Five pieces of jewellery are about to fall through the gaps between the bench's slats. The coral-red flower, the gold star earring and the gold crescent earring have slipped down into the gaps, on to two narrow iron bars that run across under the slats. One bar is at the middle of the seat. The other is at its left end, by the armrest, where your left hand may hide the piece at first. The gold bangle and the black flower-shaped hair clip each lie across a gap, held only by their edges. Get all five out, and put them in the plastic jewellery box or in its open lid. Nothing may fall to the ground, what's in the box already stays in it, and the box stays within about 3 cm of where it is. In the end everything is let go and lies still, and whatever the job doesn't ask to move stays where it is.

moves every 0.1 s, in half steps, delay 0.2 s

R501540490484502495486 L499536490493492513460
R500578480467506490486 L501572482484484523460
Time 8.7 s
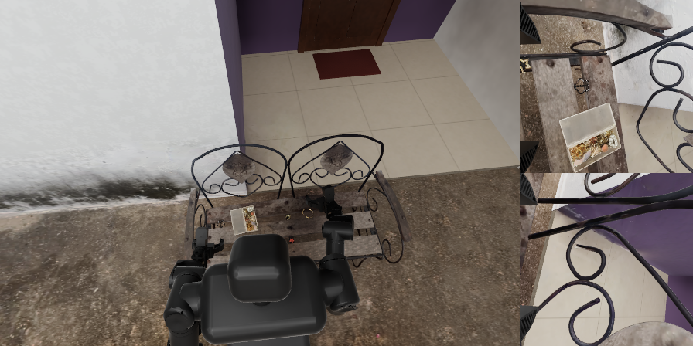C563 R564817379471559575594503534094e566776251 L433813316504581558600500493095e430765204

R498598476459506487488 L514596477478482526460
R496604476457506485494e529494560 L510602479478480530463
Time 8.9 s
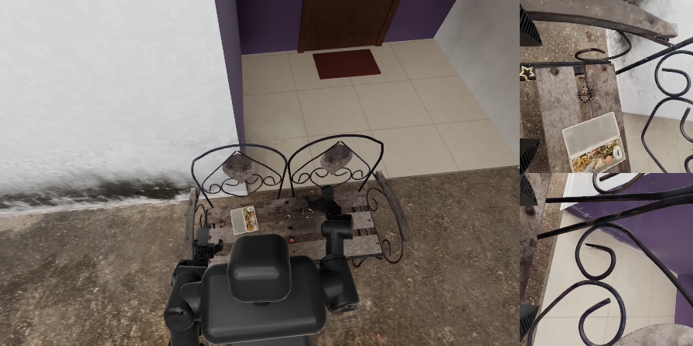C563 R565822377474566570595503533090e567776252 L431818314495583555600507498084e432766205

R498608476455506485500e525490570 L505608486474482528479
R500608474455504485500 L500608494470482524489e522538579
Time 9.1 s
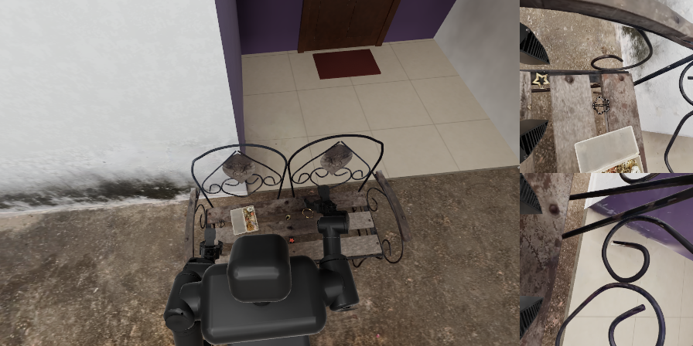C563 R565836373480580557596504528080e569776259 L430830311478586546597522506051e439769209

R498608474455506485500 L483608509465484519500
R500608472455506483500 L463612519459484515500
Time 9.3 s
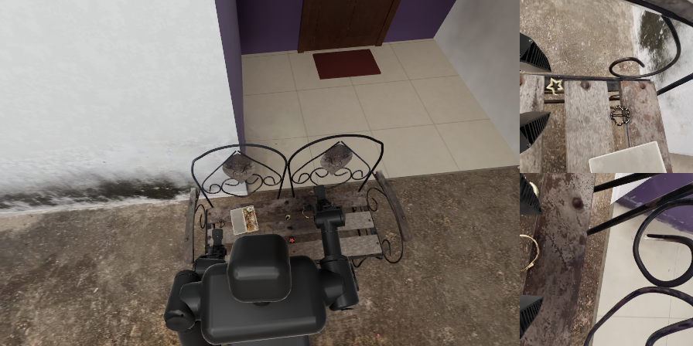C563 R565847370485589544596503526080e569775267 L431841310468588535595531510041e442772216

R496602476457506485500 L458604527461484515500
R496596476459506487500 L460596529465484513500
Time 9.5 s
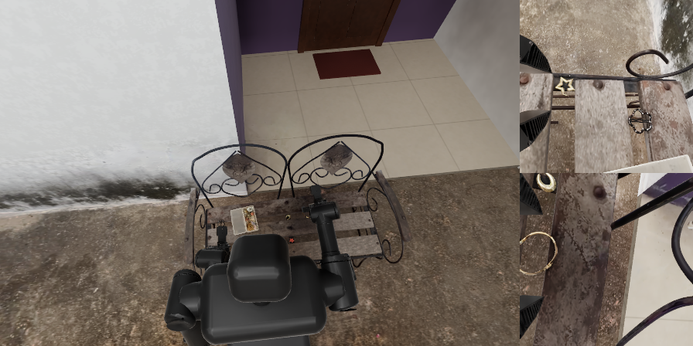C563 R566855368490594533597502524080e568774274 L429850310463590523593536510041e442775224

R499552486477504494500e483474569 L477554520480492505500
R498514498494500498500e502488524 L491516511494498500500
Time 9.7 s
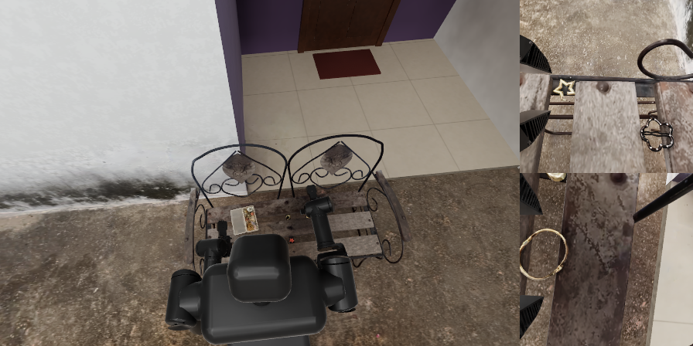C563 R566866365496598518598500521080e564772284 L425861312457590509590542509041e440778238

R506500502
hold
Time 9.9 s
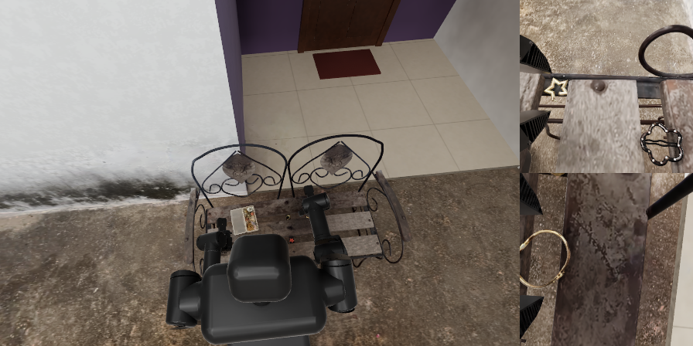C563 R565870364497599512598500520080e562769290 L423865314456590503589544509041e439779245

hold
hold
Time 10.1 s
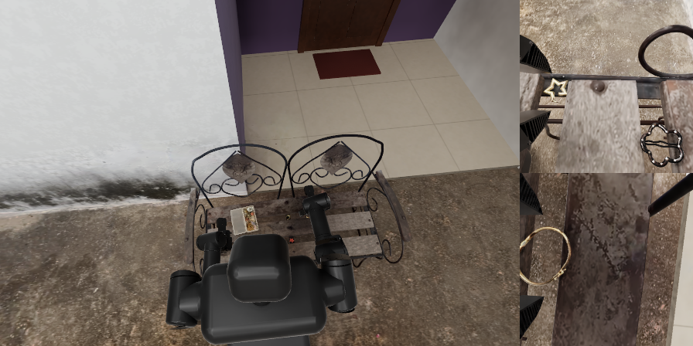C563 R565870364498599512598500521080e563769290 L423865314456590503589544509041e439779245

L494506500497502492505
L490512501497506484506
L478518502497504486505
